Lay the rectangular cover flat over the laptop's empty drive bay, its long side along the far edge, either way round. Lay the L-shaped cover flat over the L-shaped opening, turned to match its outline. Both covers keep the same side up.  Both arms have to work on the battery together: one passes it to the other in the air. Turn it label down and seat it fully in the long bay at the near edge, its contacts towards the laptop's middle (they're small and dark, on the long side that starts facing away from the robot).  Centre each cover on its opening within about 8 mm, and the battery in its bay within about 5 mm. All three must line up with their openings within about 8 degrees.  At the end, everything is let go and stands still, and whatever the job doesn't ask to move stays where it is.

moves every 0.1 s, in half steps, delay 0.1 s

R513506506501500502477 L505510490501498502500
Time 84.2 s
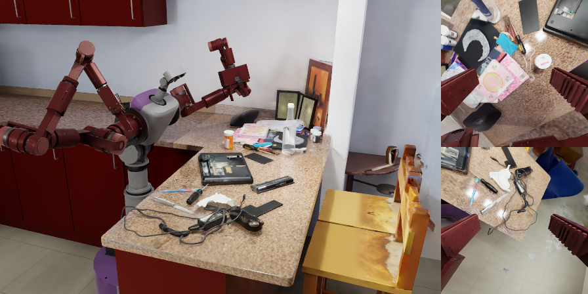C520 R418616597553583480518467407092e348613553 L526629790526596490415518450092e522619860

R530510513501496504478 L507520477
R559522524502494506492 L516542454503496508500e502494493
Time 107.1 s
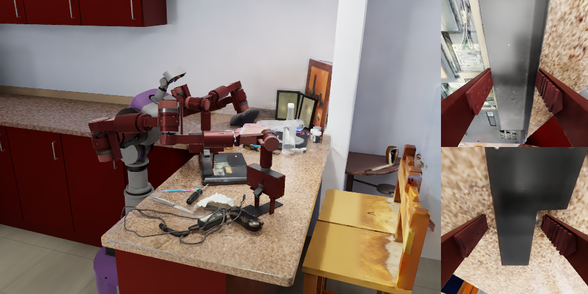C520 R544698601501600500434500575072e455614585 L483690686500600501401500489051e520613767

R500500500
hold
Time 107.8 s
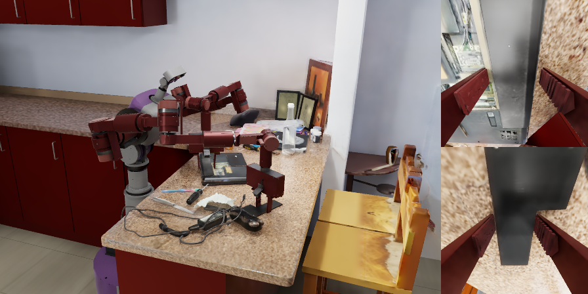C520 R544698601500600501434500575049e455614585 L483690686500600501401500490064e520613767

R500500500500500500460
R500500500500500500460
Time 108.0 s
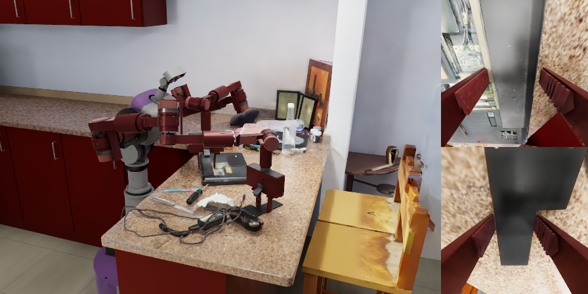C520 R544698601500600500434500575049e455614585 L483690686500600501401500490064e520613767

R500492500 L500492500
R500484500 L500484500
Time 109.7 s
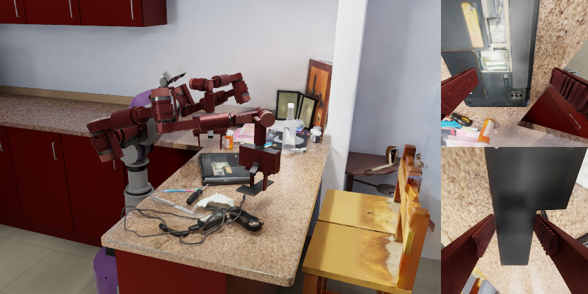C520 R538678612500600500415500552049e451603586 L488668698500600501401500490092e522604780

R474494547500422500490 L548464602498502501500
R471498550500422500490 L551468605498504501500
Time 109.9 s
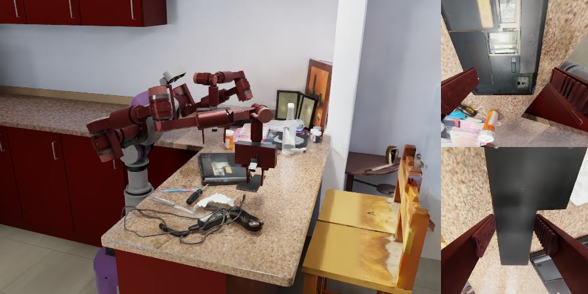C520 R535677617500600500403500525049e450602586 L493664709500600501401500490092e526604790

R470500553500422500490 L553470604500504500500
R470502555500422500490 L551470605
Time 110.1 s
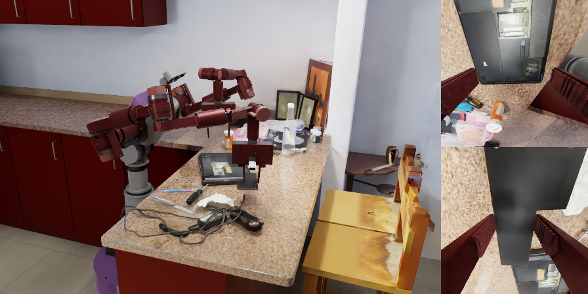C520 R531678622499600500400499495049e449601585 L498660720501600501400501492092e529605802

R470502553500422500490 L551472605498502501500
R468502554500422500490 L551472605498504501500
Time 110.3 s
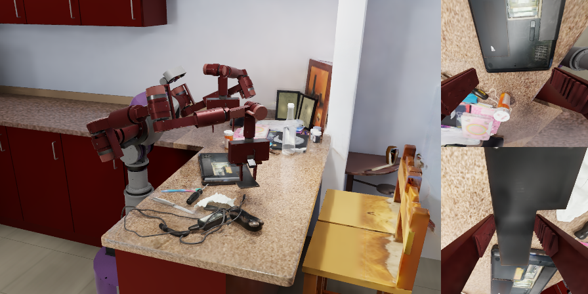C520 R527678629499600500409499458049e449601585 L505657734501600500400501494092e530607816

R470500553499422498490 L551472603
R469500555499422498490 L551472605500502500500
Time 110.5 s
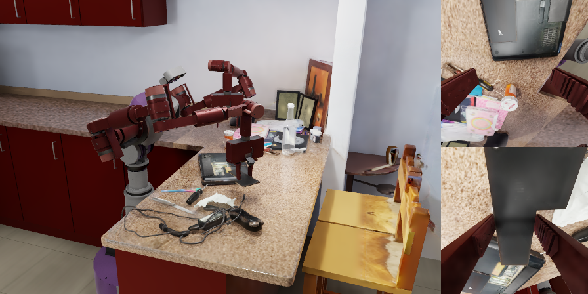C520 R524678634499600500421500439049e449601585 L509654742500600500400500495092e530609824

R469500555500422500490 L550472599
R470502555498422501490 L545474592498502501500
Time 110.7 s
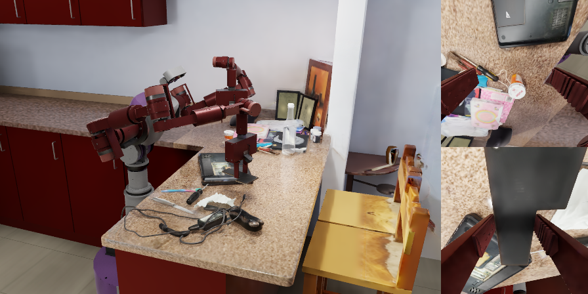C520 R521678639500600500443500418049e449601585 L515651753501600500400501496092e529611834

R470504555498424501490 L535480577e488526563
R469502555500424500490 L531484563500502500500
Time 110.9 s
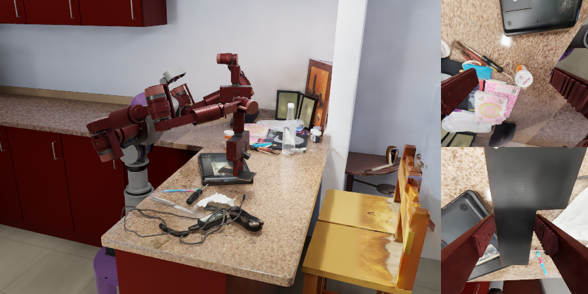C520 R518678646501600499477500403049e450601586 L520648765500600500400500497092e528614843

R469502555500424500490 L520490540
R469502557500426500490 L511492526
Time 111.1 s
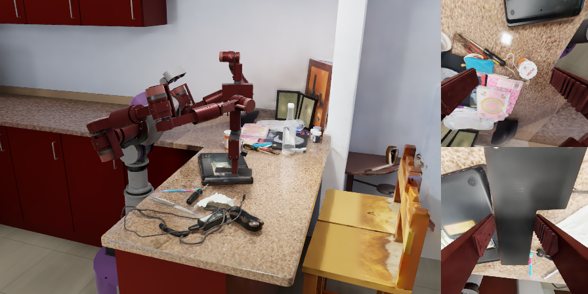C520 R514678652501600500506500400049e451601588 L522647769500600500400500498092e527616847

R467502558500426500490 L504496511
R467502556500426500490
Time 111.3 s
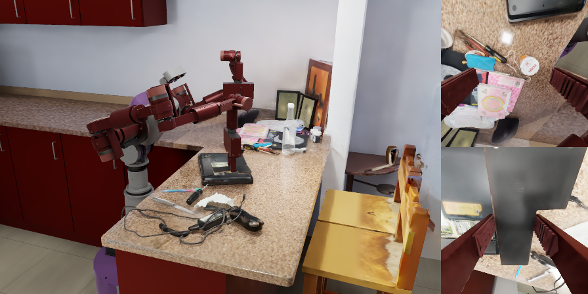C520 R511678658501600500533499406049e452602589 L522647771500600500400500498092e526616848

R469502555500426500490 Le493488509
R469502557500426500490 Le491486512
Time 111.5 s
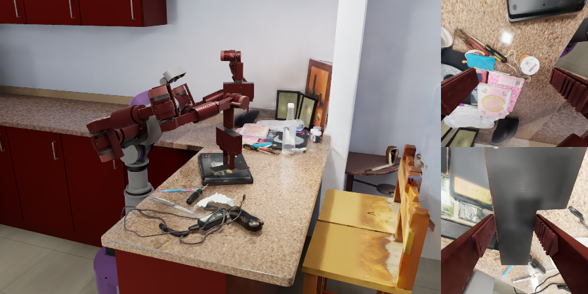C520 R508678663501600500553499415049e454602591 L523647771500600500400500498092e526616848

R467502558500426500490
R467502558500426500490
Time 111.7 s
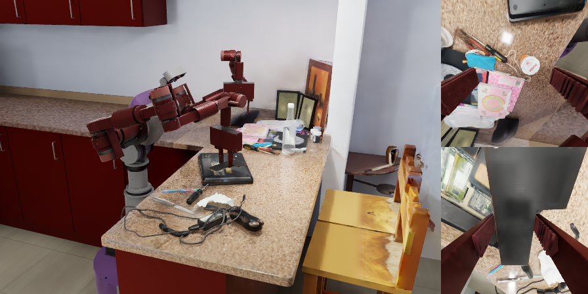C520 R505678669501600500574499433049e455603593 L523647771500600500400500498092e526615849

R467502558500426500490
R467502556500428500490
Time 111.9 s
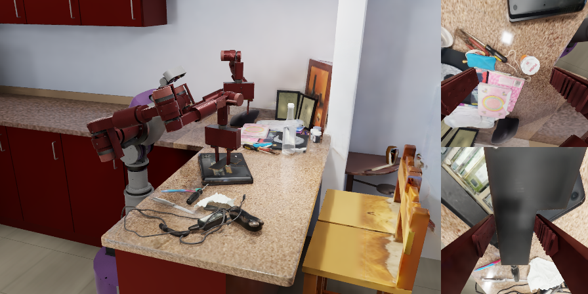C520 R502679675501600500590499457049e457604596 L523647771500600500400500498092e526615849

R473504550500428500490
R474508547498426501490
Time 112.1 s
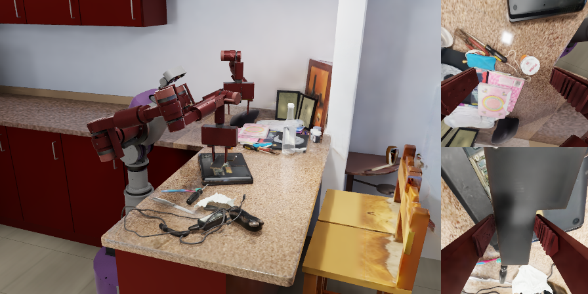C520 R498679682501600500600499491049e460605600 L523647771500600500400500498092e526614849

R481518532498456501490 Le493490509
R488528521500488500490 Le493488509
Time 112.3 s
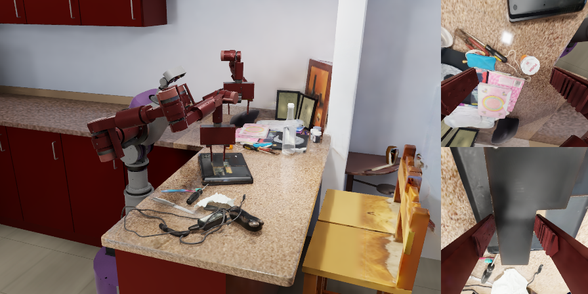C520 R496680685500600499600500508049e461606602 L523647771500600500400500498092e525614849

R493528511
R499526503
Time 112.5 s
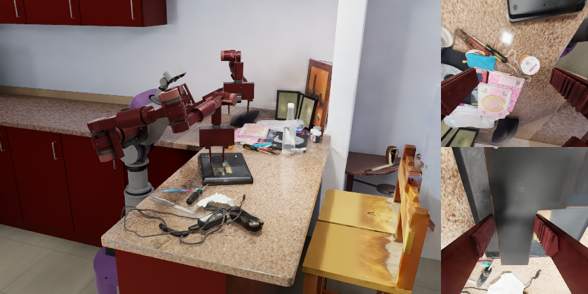C520 R495683686500600499599500511049e462607603 L523647771500600500400500498092e525613850

R500518500
R500512500
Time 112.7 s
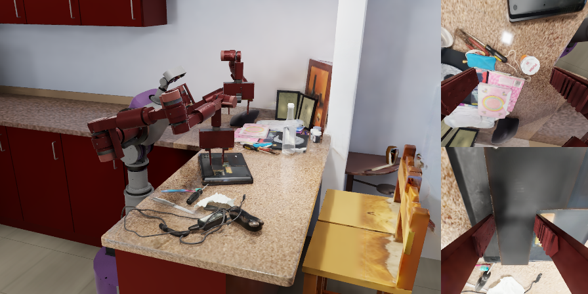C520 R495686686500600499599500512049e462608603 L523647771500600500400500498092e525613850

R500504500
hold
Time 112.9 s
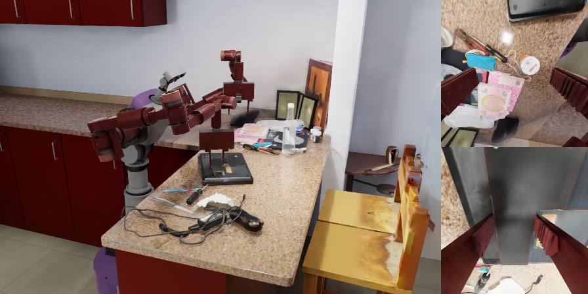C520 R495686687500600499599500512049e462609603 L523647771500600500400500498092e525613850

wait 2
R503504497
R508506493
R508508493
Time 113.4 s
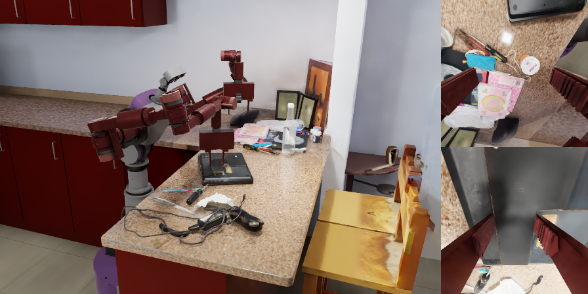C520 R495687686500600499599500512049e463609602 L523647771500600500400500498092e525613850

R504510494
R503508497
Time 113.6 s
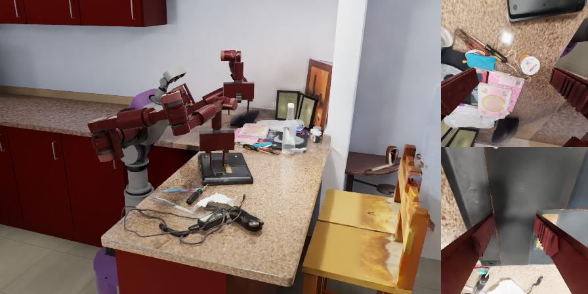C520 R496688686500600499599500512049e463610602 L523647771500600500400500498092e525613850

R502504499
R500502500500500500514
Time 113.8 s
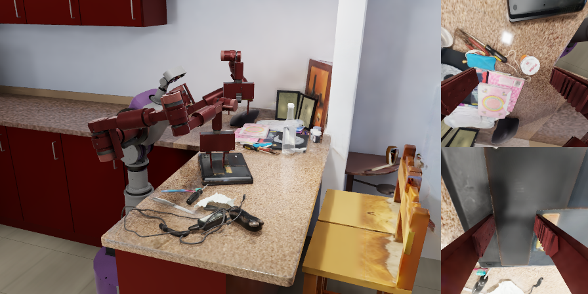C520 R496688686500600499599500512049e463610602 L523647771500600500400500498092e525613850

R500502500500500500513
R500500500502500499508
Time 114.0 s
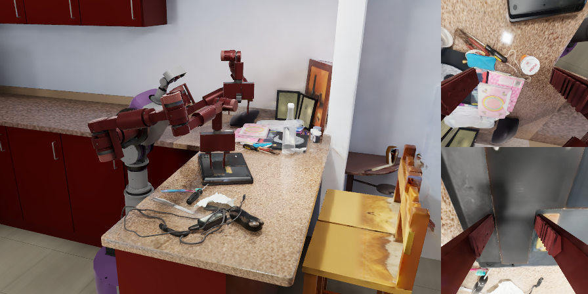C520 R496689686500600499599500511059e463610602 L523647771500600500400500498092e525613850

hold
hold
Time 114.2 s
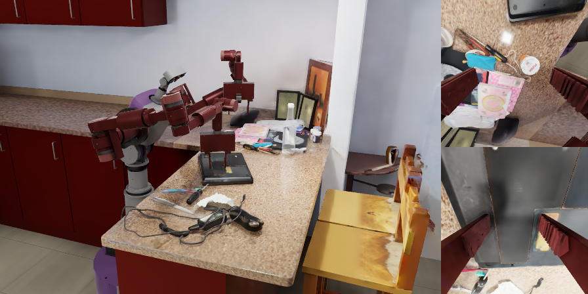C520 R496689685501600500599499511063e463610602 L523647771500600500400500498092e525613850

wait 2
R500492500
R500484500
R499464498
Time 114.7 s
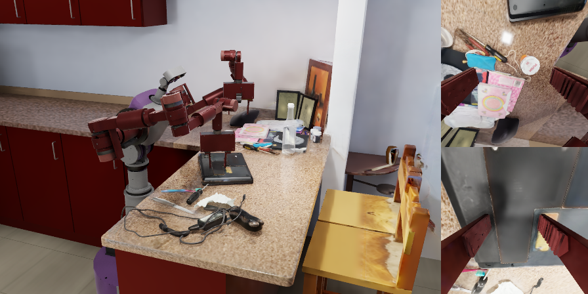C520 R496688686500600500599500511062e462610601 L523647771500600500400500498092e525613850

R499448496
R489436470
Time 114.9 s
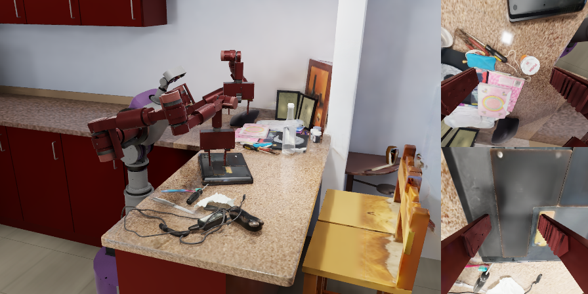C520 R496682685500600500599500511062e461607601 L523647771500600500400500498092e525613850

R480434443
R476434426
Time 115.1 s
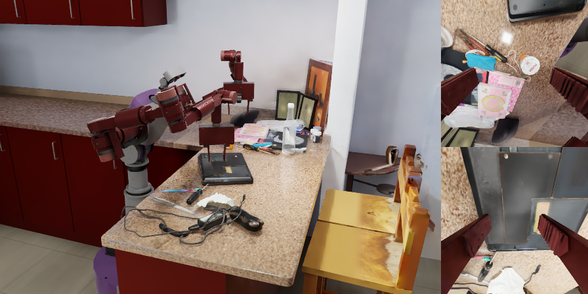C520 R494675679500600500599500511062e458604596 L523647771500600500400500498092e525613850

R474438420
R474440420
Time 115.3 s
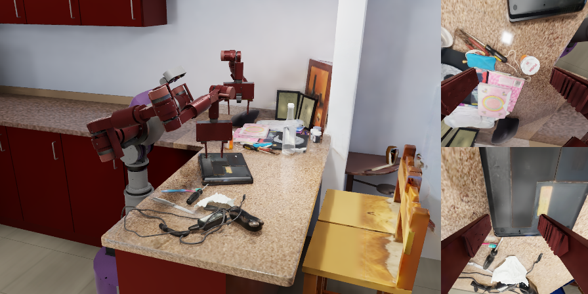C520 R492670673500600500599500511062e454602592 L523647771500600500400500498092e525613850

R475444424
R478454438
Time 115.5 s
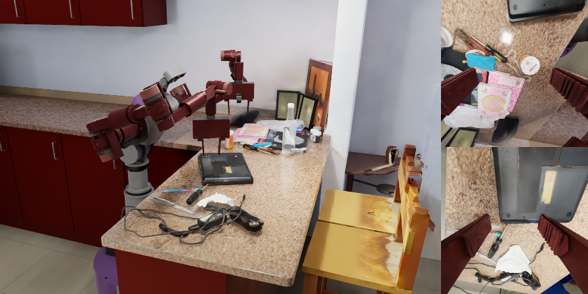C520 R488663663500600500599500511062e447599584 L523647771500600500400500498092e525613850

R482462449
R488474466
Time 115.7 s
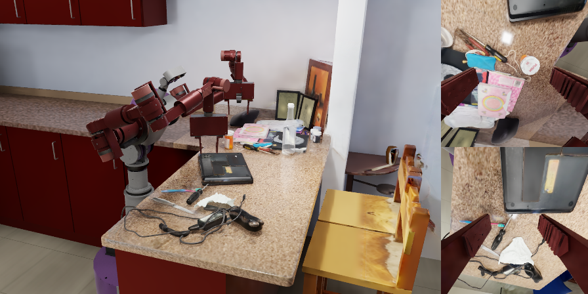C520 R486659658500600500599500511062e443598580 L523647771500600500400500498092e525613850

R495486480
R497494492
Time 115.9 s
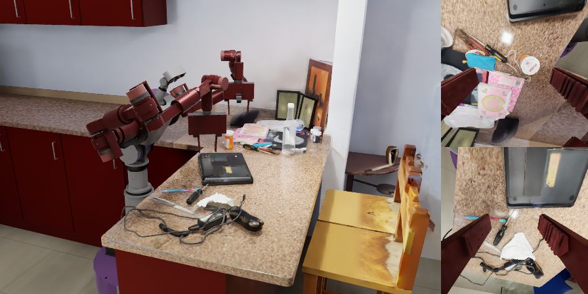C520 R486657655500600500599500511062e441598578 L523647771500600500400500498092e525613850

hold
hold
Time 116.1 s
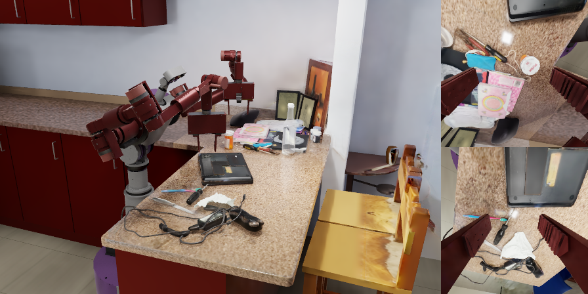C520 R486657655500600500599500511062e441598578 L523647771500600500400500498092e525613850

hold
hold
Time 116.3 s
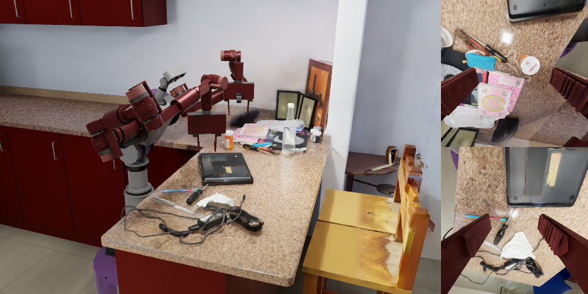C520 R486657655500600500599500511062e441598578 L523647771500600500400500498092e525613850

hold
hold
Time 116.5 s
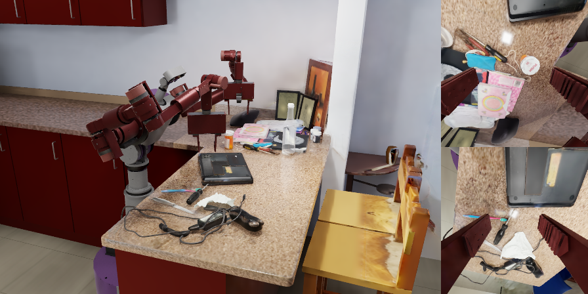C520 R486657655500600500599500511062e441598578 L523647771500600500400500498092e525613850

hold
hold
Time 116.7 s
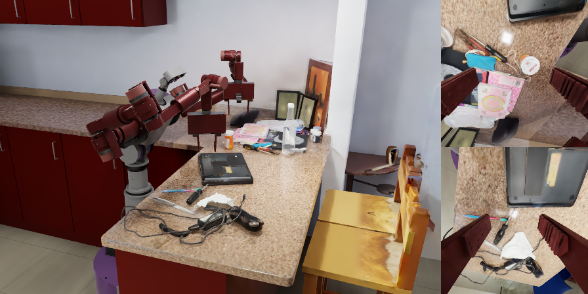C520 R486657655500600500599500511062e441598578 L523647771500600500400500498092e525613850

hold
hold
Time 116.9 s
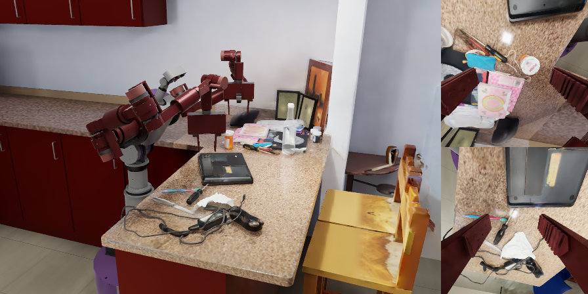C520 R486657655500600500599500511062e441598578 L523647771500600500400500498092e525613850

hold
hold
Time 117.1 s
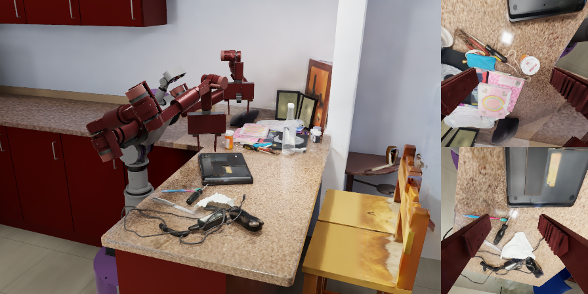C520 R486657655500600500599500511062e441598578 L523647771500600500400500498092e525613850

done
